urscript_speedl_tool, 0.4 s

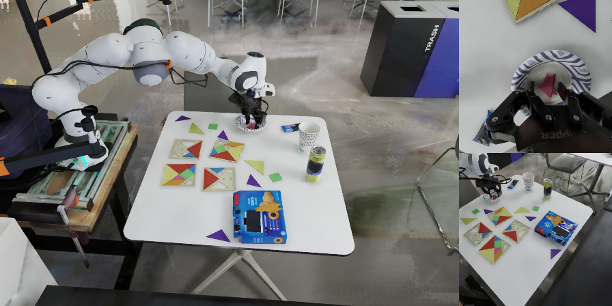R 104 901 1250, 0 100 1, -71 0 70, 53. Camera 920, 0 65 76, 100 0 0

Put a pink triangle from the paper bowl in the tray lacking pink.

speedl(in_tool([0.001, 0.001, 0.000, 0.00, 0.02, 0.00]), a=5)
rq_move(180)
